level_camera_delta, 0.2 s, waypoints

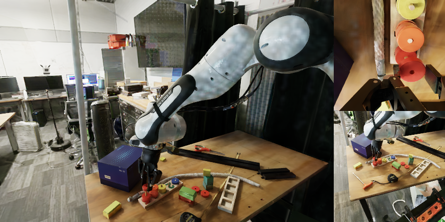R -96 470 596, -16 98 -11, 64 1 -77, 35. Camera 551, -1 26 97, 100 3 0

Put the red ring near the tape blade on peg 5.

R496500497499500498486
